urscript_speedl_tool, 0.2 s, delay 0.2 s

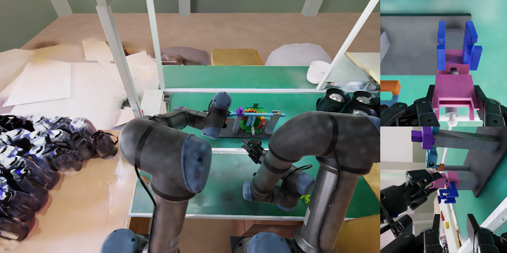R 257 754 529, -54 26 80, 19 97 -18, 34. L 130 780 734, 2 86 50, -100 0 4, 47. Camera 914, -1 76 65, 100 1 0

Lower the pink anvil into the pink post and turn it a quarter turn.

speedl(in_tool([0.000, 0.000, 0.000, 0.00, 0.00, 0.00]), a=5) # right
rq_move(157) # right
speedl(in_tool([0.003, 0.000, 0.006, 0.00, 0.00, 0.00]), a=5) # left
rq_move(234) # left
